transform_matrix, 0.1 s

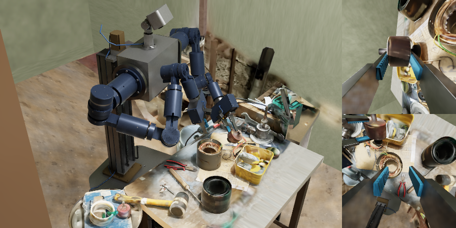R 430 -120 246, 33 11 -94, 27 -96 -2, 37. L 521 5 178, 67 -56 -49, -57 4 -82, 37. Base. Head 5 58. Camera 951 -1453 1295, -38 73 -56, 89 46 0
right matrix: 0.904 0.271 0.331 0.430 0.247 -0.962 0.115 -0.120 0.349 -0.022 -0.937 0.246; gripper: 0.037
left matrix: -0.478 -0.573 0.666 0.521 -0.826 0.036 -0.563 0.005 0.299 -0.819 -0.490 0.178; gripper: 0.037
base: 0.000 0.000 0.000
head: 0.085 1.011

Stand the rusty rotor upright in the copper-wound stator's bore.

right matrix: 0.904 0.272 0.330 0.430 0.245 -0.962 0.121 -0.112 0.350 -0.029 -0.936 0.245; gripper: 0.035
left matrix: -0.509 -0.522 0.684 0.511 -0.814 0.034 -0.580 0.000 0.279 -0.852 -0.442 0.177; gripper: 0.000
head: 0.083 1.009
